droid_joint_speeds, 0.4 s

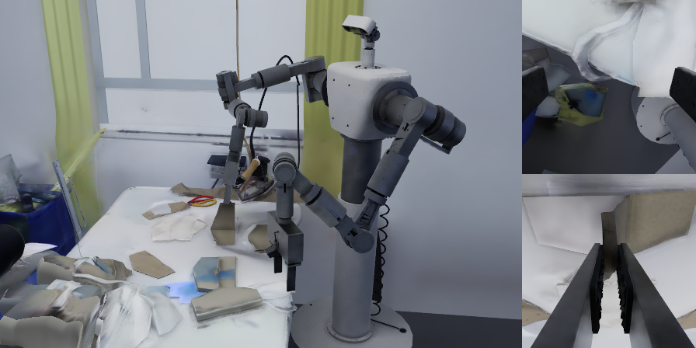R joints -12 91 4 -85 -112 -94 107, 497 -92 124, 17 -4 -98, 37 93 3, 8. L joints -119 -88 106 -107 -13 135 -20, 479 422 87, -1 1 -100, -3 -100 -1, 94. Camera 978 1620 872, -32 -88 -34, -94 34 0

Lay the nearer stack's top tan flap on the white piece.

[-0.06, -0.08, -0.04, -0.11, -0.06, 0.02, 0.03, 1.00, 0.00, 0.00, 0.00, 0.00, 0.00, 0.00, 0.00, 0.00]
